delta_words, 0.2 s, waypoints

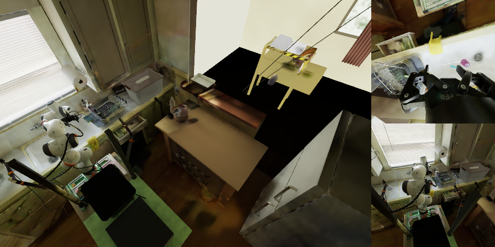R -1143 1357 1121, 7 99 12, -83 12 -55, 84. Camera 1649, 0 77 64, 100 0 0

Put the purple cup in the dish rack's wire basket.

R left 14 down 13 near 3 tipaway 1 ccw 1 tipleft 1
